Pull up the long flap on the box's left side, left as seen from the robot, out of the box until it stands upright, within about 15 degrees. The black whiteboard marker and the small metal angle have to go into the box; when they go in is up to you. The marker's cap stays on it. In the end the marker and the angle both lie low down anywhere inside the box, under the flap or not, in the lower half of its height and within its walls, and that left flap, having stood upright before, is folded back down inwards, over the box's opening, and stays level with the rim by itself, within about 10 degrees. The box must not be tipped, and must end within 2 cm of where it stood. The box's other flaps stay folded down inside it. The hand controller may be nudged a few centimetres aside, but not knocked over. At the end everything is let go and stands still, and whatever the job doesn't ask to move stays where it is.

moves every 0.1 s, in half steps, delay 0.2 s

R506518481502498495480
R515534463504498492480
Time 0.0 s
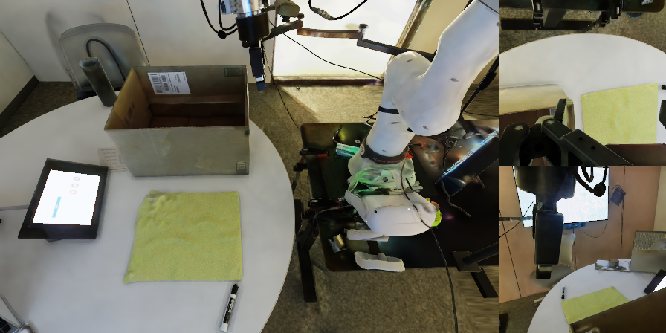C553 R508603391518595474496474403086e612517386

R528566429507496483483
R538592402511496477493
R542610384512496475500
R544618377514496474500
R546620376514496474500
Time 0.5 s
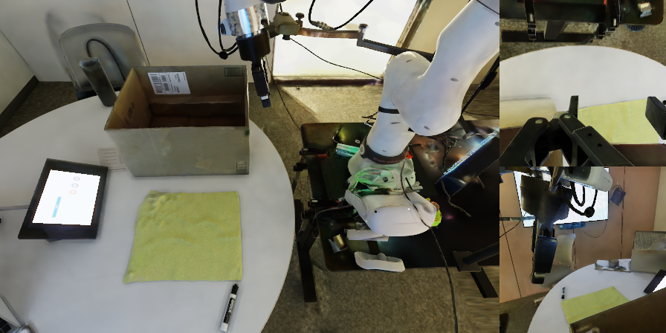C553 R512611382527594478498477403066e608517385

R544618377512498475500
R543616375512498473500
R543616375512498473500
R541616376514498472500
R541618376514498472500
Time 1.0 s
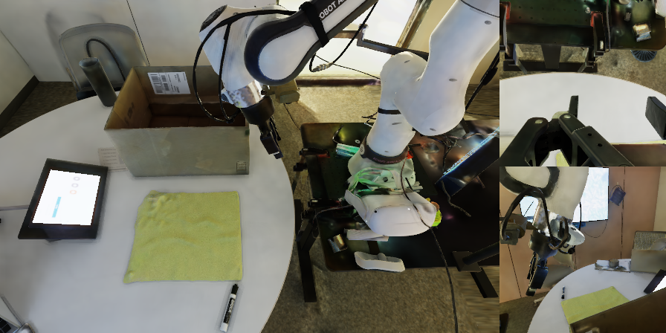C553 R521632359544589488501486401066e596517381

R541618374513498470500
R538616372513498470500
R545618379513498470500
R553620384515498469500
R567618400512500473500
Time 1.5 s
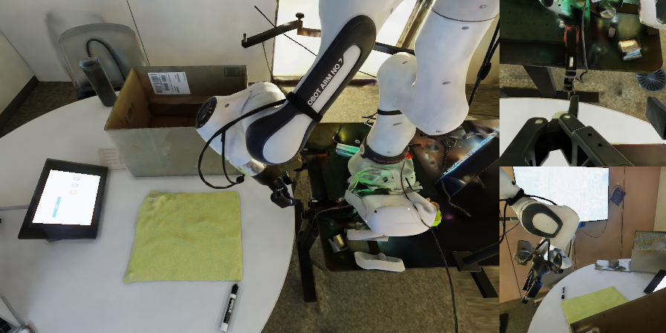C553 R530651339558582497505493400066e579521373

R576614414509502478500
R586606436506504487500
R594596453504506494500
R587574470503506497500
R581556484504506499500
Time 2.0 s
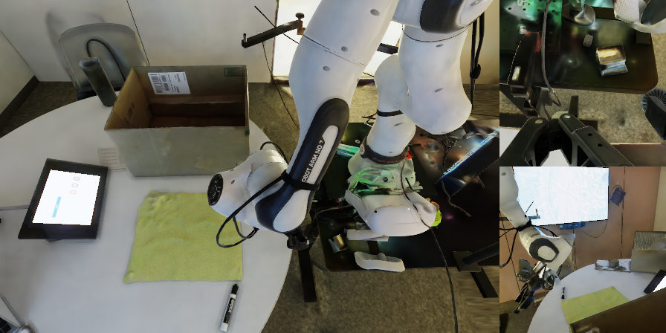C553 R544673322570571505508499400066e560533362

R552530492503506501500
R528512496503506503500
R512500498503506503500
R505494496503506503500
R505494496503506501500
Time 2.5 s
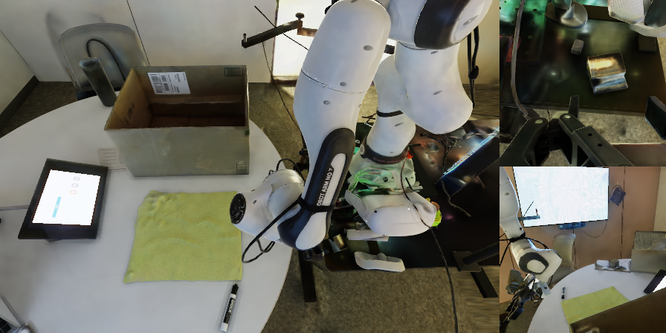C553 R557685319571570505509499400066e557537357

R505494496503506501500
R506494498
R504494499
R504494501
R503494501
